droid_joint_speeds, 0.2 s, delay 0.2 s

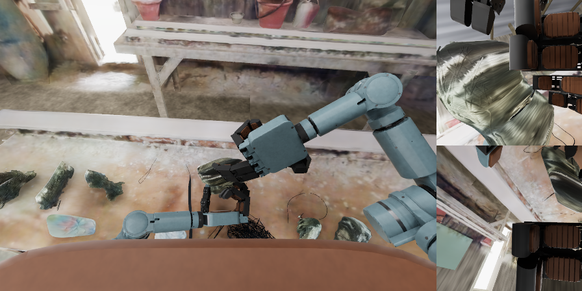R joints 153 -91 56 65 -94 88 -125, 407 -99 259, 90 5 -44, 12 -98 14, 143, tips -78 -43 124, -125 -203 92, -100 -216 88, -14 -82 62, 5 -92 53. L joints -90 -94 -61 78 -71 -48 23, 378 -33 104, 96 2 28, 2 -100 2, 84, tips -95 49 121, -87 151 115, -49 125 107, -12 82 60, 8 91 52. Torso joints 171. Base. Head 0 50. Camera 59 -1 679, 64 0 -77, 0 -100 0

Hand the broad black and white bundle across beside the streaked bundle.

[-0.04, -0.06, -0.14, 0.28, -0.21, -0.12, 0.31, 0.00, 0.000, 0.000, 0.000, 0.017, 0.025, 0.024, 0.000, 0.000, 0.000, 0.000, 0.000, 0.000, 0.000, 0.000, 0.000, 0.00, 0.00, 0.00, 0.00, 0.01, 0.00, -0.02, 0.77, 0.000, 0.000, 0.000, 0.000, 0.000, 0.000, 0.000, 0.000, 0.000, 0.000, 0.000, 0.000, 0.000, 0.000, 0.000, 0.000, 0.000, 0.000, 0.00, 0.00, 0.00]
